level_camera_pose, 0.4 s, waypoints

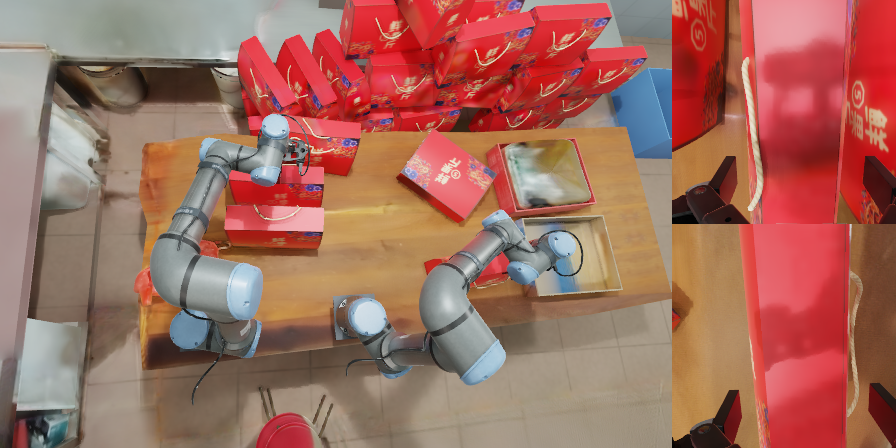R 781 1222 202, 0 100 0, 19 0 -98, 88. L -48 1220 518, 0 100 1, -1 1 -100, 88. Camera 1515, 13 96 25, 99 -13 0
R695806301500600500519500402088 L488805379500600501499501400088

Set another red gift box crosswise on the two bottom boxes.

R695805301500600500519500402088 L491801384500600500499500400088
